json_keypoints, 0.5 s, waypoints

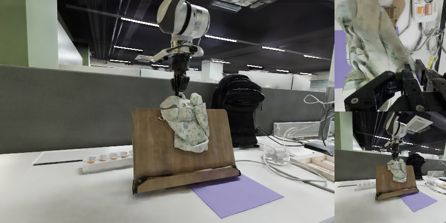R 667 14 294, -1 1 -100, 100 -2 -1, 15. Camera 50 318 309, 92 -38 -11, -38 -92 5
{"arm": {"points": [668.3, 13.1, 413.9, 649.9, 14.5, 294.0, 685.0, 13.6, 293.8]}}

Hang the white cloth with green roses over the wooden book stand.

{"arm": {"points": [687.2, 12.4, 375.5, 677.3, 13.1, 255.5, 697.3, 12.7, 255.5]}}
